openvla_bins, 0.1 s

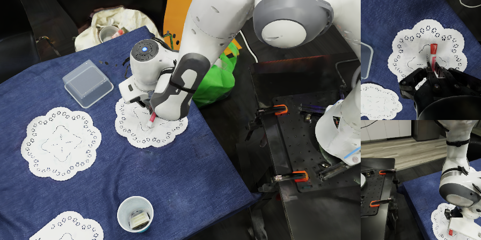R -85 -27 1184, 0 42 91, 93 32 -15, 18. Camera 1090, 0 -42 -91

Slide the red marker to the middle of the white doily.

128 128 128 128 128 128 0
